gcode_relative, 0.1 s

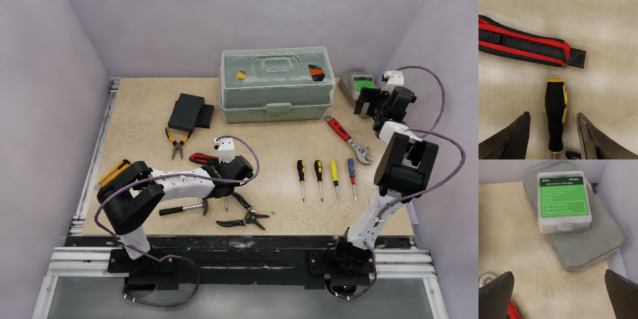R 534 -474 139, 92 -9 -38, -9 -100 0, 92. L 283 63 49, 72 8 -68, 10 -99 -1, 49. Camera -159 14 975, 48 -1 -88, 0 -100 1

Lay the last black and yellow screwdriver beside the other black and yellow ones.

T1 G91 G1 X0.0 Y0.0 Z0.0 A0.0 B0.0 C0.0 S92.4
T2 G91 G1 X0.0 Y0.0 Z-6.1 A0.0 B0.0 C0.0 S48.1
